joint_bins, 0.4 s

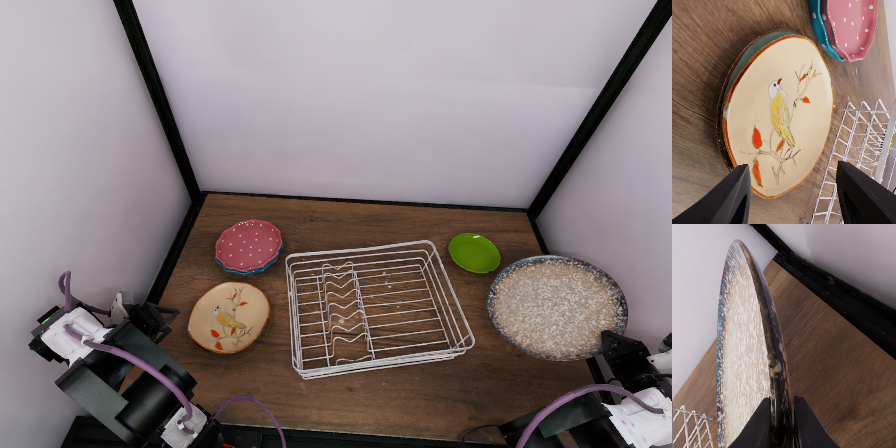R joints -71 60 34 -20 -56 9, 216 -498 176, 91 -9 -40, -37 -62 -69, 8. L joints 61 81 52 -64 50 14, 212 431 129, 65 -40 -65, 47 -47 75, 44. Camera -130 61 859, 67 2 -74, 6 -100 2

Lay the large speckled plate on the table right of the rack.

105 144 112 119 124 101 0 128 128 128 128 128 128 132
